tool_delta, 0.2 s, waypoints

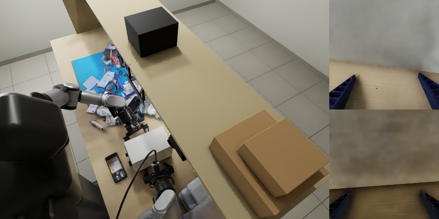R -43 1049 309, -31 54 78, 93 -1 37, 103. L -128 1050 453, 50 54 -68, -81 1 -59, 102. Camera 1060, 1 83 55, 100 -1 0

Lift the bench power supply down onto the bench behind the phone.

R494495496499498501501 L494503494501497499501
